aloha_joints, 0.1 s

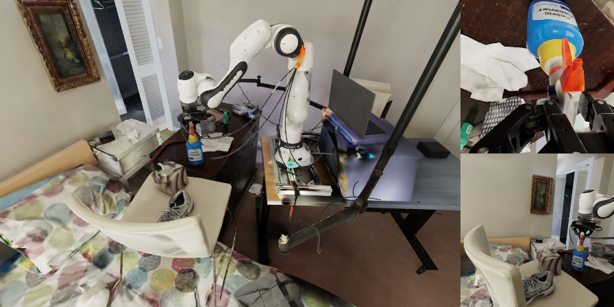R joints -8 4 12 -127 -27 133 96, 555 -15 249, 9 -30 -95, 95 31 0, 23. Camera 285 1052 902, 4 -79 -62, -100 -5 0
[-0.135, 0.076, 0.212, -2.214, -0.465, 2.317, 1.670, 0.28]

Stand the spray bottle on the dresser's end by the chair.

[-0.136, 0.082, 0.212, -2.217, -0.464, 2.325, 1.671, 0.00]
